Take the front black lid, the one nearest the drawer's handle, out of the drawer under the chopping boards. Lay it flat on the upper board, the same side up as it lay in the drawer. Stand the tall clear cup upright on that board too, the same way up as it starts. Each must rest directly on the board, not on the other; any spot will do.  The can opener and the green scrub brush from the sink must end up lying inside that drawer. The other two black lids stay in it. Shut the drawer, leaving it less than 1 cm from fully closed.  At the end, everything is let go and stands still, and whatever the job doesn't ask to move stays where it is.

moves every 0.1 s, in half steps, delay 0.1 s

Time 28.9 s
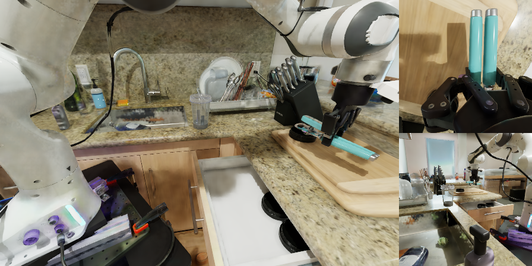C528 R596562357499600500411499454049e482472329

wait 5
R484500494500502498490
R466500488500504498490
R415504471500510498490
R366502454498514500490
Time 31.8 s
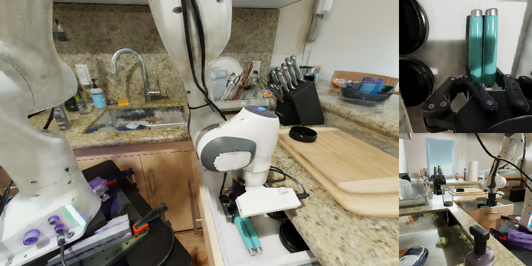C528 R530617334499600502402499482049e469456321

R496504491495504497523
R494498491496504499523
R494496491496504499523
R492498492496504499516
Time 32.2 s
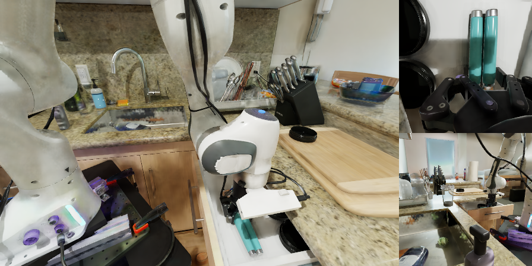C528 R531617334500600502402500482060e470457321

R484480492496504499507
R475462492
R469424489
R458390489
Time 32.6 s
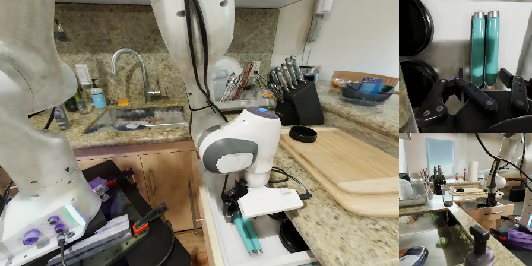C528 R532616334501600502402501483072e469456322

R453350491
R450324489
R442336506497506505500
R432360525495508505500
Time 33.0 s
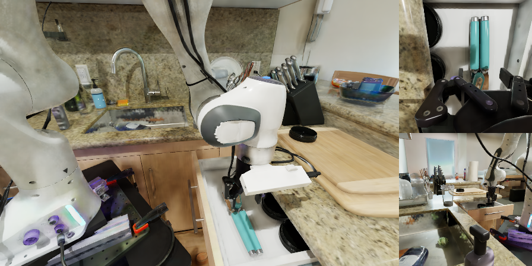C528 R532594335501600501401502485072e455445324

R410414569492520508506
R396458607490532511506
R385492639489544513508
R385506653487548513500
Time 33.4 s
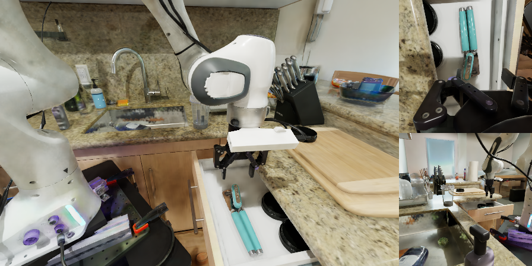C528 R525583346499600498400499494078e442438329

R385508653485552514508
R389506646484552512505
R387502636482552512507
R385500630482550511500
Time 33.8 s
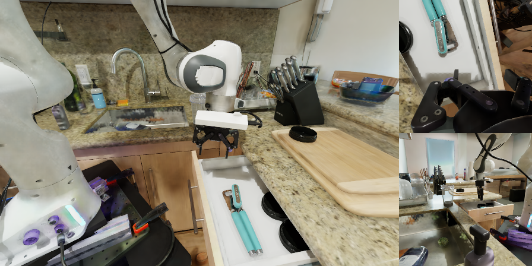C528 R507585375491599494402492520086e439438337

R380494625485544506500
R373492623486536501500
R363488613487532497500
R354482605485528495500
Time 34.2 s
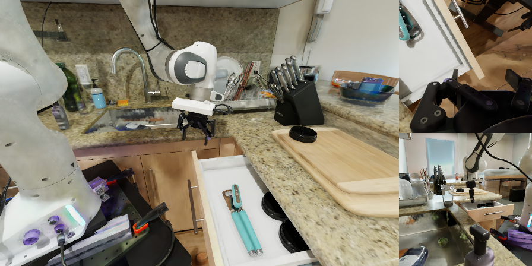C528 R492584394489599490407493536089e436438342

R351476598484528494500
R352472595484526494500
R362470603484526492500
R374470610484526494500
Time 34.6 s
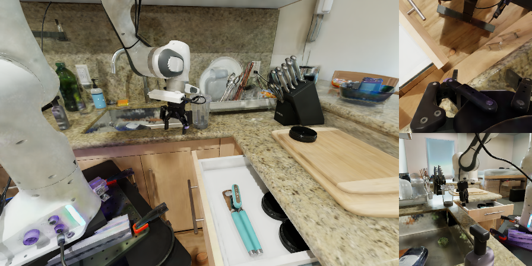C528 R467581415491598485412499548089e431437348

R392474625484526500500
R408482637483524506500
R430492653483522514500
R445500663482522519500
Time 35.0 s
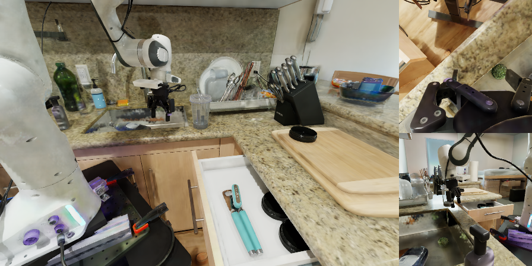C528 R451575433491598482417503555089e431439353

R459530654480522519500
R468556639480520519500
R476610596483514514500
R480650560485510508500
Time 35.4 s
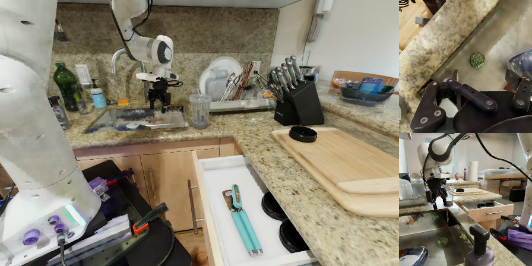C528 R443577458480596478422498563089e443452369

R487662522486506503500
R488658503492504500500
R493620498496504499500
R499586496
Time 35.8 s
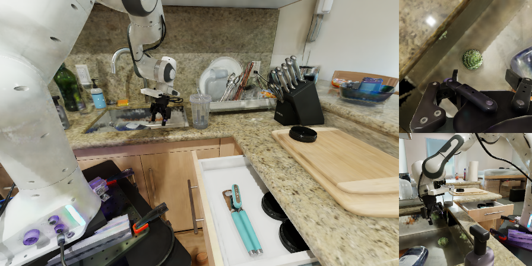C528 R440597460477594475423498564089e449464379

R503546497
R506522499497502495500
R506510499497500495500
R505506497497500495500
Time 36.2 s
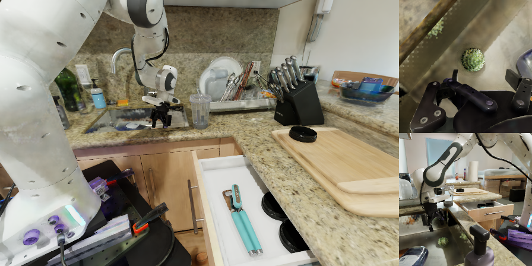C528 R440604460475594475424497565089e451468382

R504508493497500495500
R504510491495500495500
R502508491495500495500
R500506492
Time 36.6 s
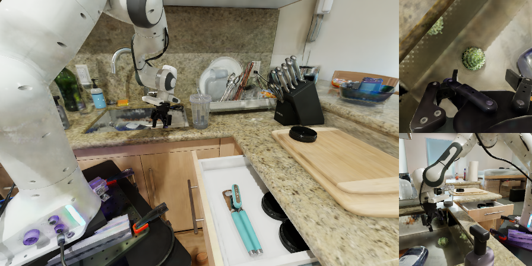C528 R441605460477594475424499565089e451469383

R501502494
R501500496
hold
hold
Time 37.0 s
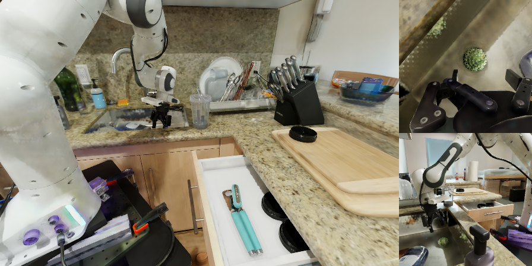C528 R440605460478594473424501565089e450469383

hold
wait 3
R495518495
R491536490
R485570479
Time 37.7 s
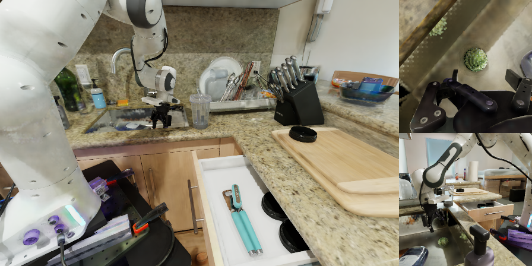C528 R440606459478594472424501565089e450470384

R479598472
R477600475
R476588477
R482564486
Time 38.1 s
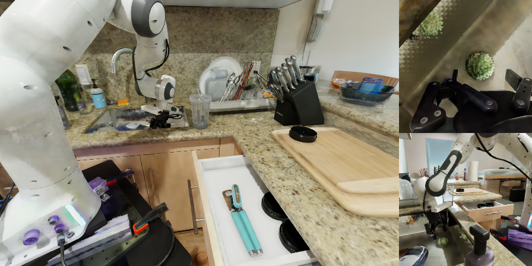C528 R438619455478593471423502564089e451475387

R487544491506502499500
R493522496506502499500
R496510499506502499500
R498502499506502499500
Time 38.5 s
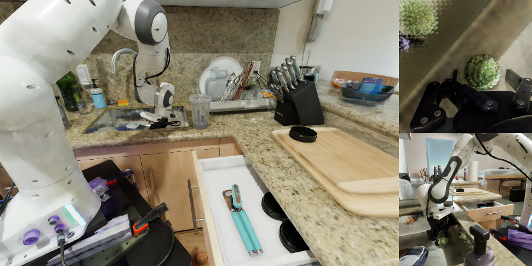C528 R437625454477593471424501565089e452478389

R498500499505502497500
R498502499505500497460
R497504497505500497460
R499502494504500499460
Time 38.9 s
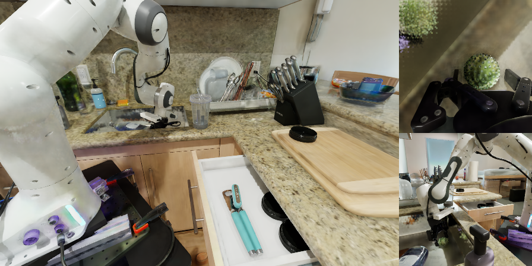C528 R436625455477593472424501565082e452478389

R499498494502500500460
R501496496502500500460
R501496496502500500460
R501498494502500500460
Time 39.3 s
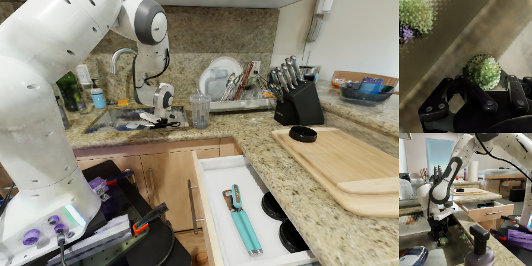C528 R436626454478594473424500565059e452478389

R501496494500500500460
R504480499
R507464504
R519420518
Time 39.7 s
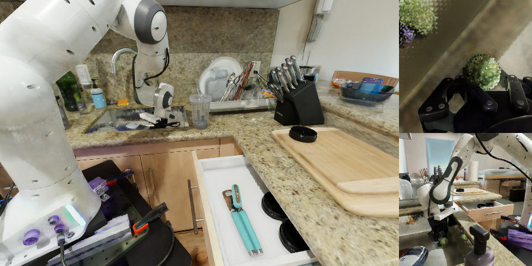C528 R437625455478594474424500565059e451476388

R525380527
R528360530
R524356533
R516386525499498506490
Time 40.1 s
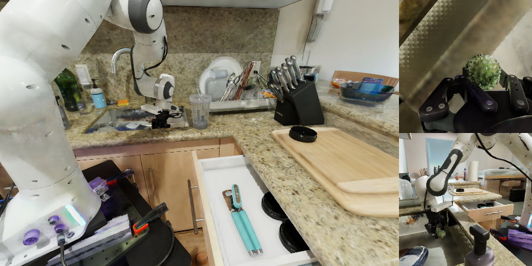C528 R441609459481595475425502566059e449470385

R508418517498498507490
R500454508498498509490
R495478503496498511490
R493488504496498511490
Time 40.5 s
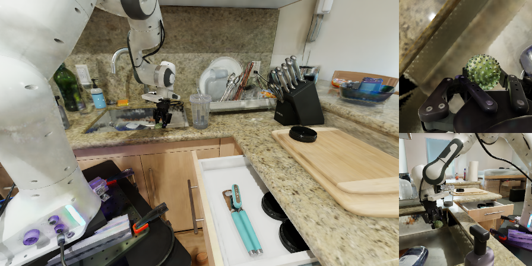C528 R443601461482595475425503566059e447465382

R493490504498496511490
R493490506498496511490
R493490506498496511490
R495492505498498509490
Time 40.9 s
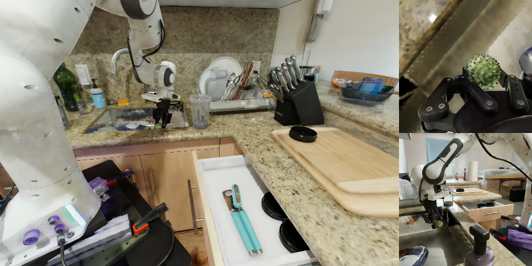C528 R443600460480595474424502565059e447465382

R496496507499500506490
R496500507
R497504505
R497506503
